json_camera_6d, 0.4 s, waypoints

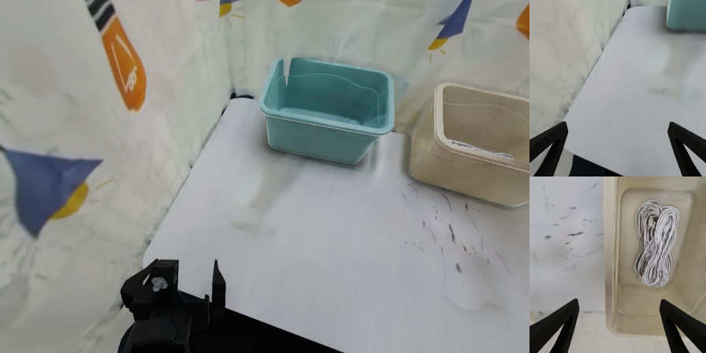R 515 -77 411, -1 51 86, 32 -81 49, 78. L -139 159 413, -7 -47 88, 99 5 11, 99. Base. Camera 557, 0 -50 -86
{"right": {"position": [0.515, -0.077, 0.411], "rotation": [-0.949, -0.275, 0.157, 0.316, -0.814, 0.487], "gripper": 0.078}, "left": {"position": [-0.139, 0.159, 0.413], "rotation": [0.099, -0.883, -0.458, 0.992, 0.054, 0.111], "gripper": 0.099}, "base": [0.000, 0.000, 0.000]}

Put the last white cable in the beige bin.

{"right": {"position": [0.515, -0.079, 0.405], "rotation": [-0.948, -0.280, 0.149, 0.317, -0.819, 0.478], "gripper": 0.080}, "left": {"position": [-0.139, 0.159, 0.413], "rotation": [0.098, -0.883, -0.459, 0.992, 0.053, 0.110], "gripper": 0.099}, "base": [0.000, 0.000, 0.000]}
